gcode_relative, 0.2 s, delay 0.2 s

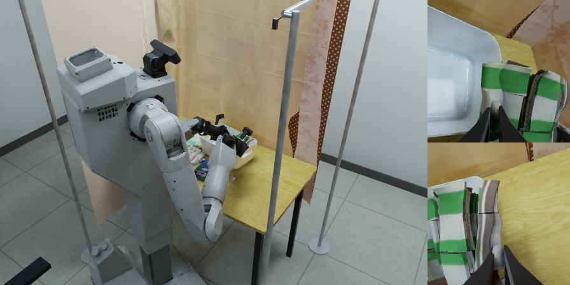R 523 -65 198, 75 26 -61, 14 -96 -25, 9. L 527 52 195, 79 -27 -55, 13 -80 58, 9. Camera -523 -1246 1307, 48 67 -56, 81 -59 0

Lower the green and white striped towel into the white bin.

T1 G91 G1 X7.7 Y24.7 Z-0.9 A-0.7 B0.1 C-0.1 S0.0
T2 G91 G1 X7.7 Y24.4 Z-2.0 A0.8 B0.3 C-0.3 S0.0
